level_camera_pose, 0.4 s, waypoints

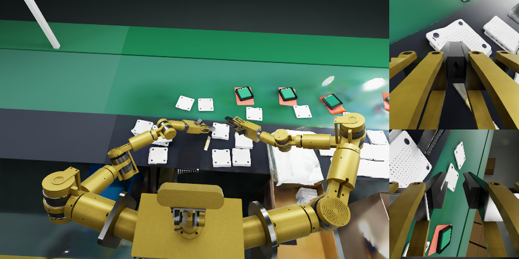R 219 1139 739, -60 45 66, -27 -89 37, 23. L 137 1236 744, 76 59 29, 54 -31 -78, 0. Camera 1277, 2 86 51, 100 -2 0
R555785435440545566473411537023 L534809436576559529554469422000

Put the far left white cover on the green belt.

R564803432440555557448418525024
